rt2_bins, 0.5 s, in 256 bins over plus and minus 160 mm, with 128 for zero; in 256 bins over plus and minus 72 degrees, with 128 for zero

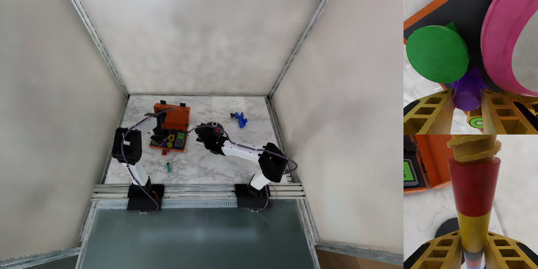R 331 -5 178, 84 23 -49, 54 -37 75, 21. L 301 243 46, -4 0 -100, 82 -57 -3, 27. Camera -172 13 969, 50 -2 -87, -1 -100 2

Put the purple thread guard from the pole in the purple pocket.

0 128 128 128 128 128 128 255 129 128 127 128 127 128 209
